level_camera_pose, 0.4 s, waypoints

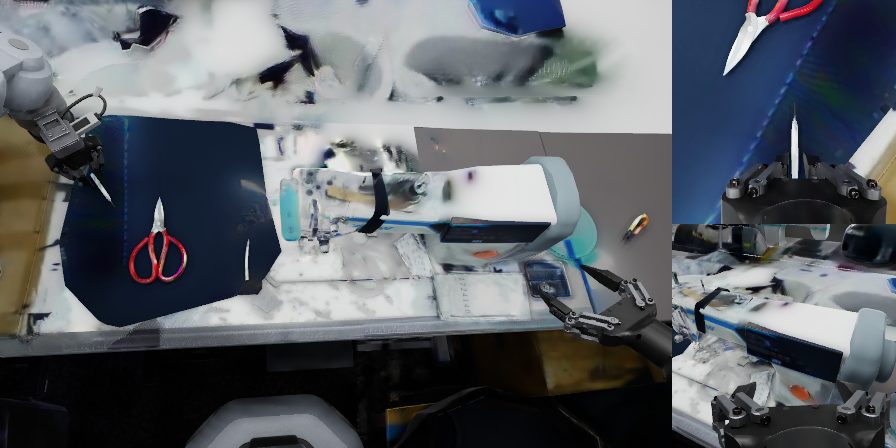R 430 582 181, -37 58 73, 89 -2 46, 90. L -367 807 409, 3 100 -5, -77 0 -64, 17. Camera 829, 13 91 40, 99 -14 0
R607646295463558573589498546090 L408702352503600495423500436017

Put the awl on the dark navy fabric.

L408703352503600496423500436005
